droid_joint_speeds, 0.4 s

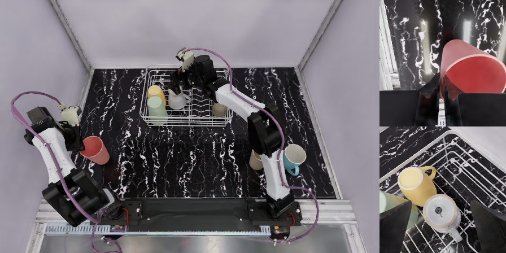R joints 32 126 105 -1 -18 -2, 504 76 186, 58 73 -35, 76 -64 -9, 87. L joints 38 72 61 -60 18 34, 209 432 145, 45 -5 -89, 1 -100 6, 5. Camera -174 12 952, 50 1 -86, 0 -100 -1

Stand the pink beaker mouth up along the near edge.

[0.02, 0.05, 0.09, -0.09, 0.03, -0.16, 0.00, 0.00, -0.01, -0.02, 0.02, 0.01, 0.00, 1.00]
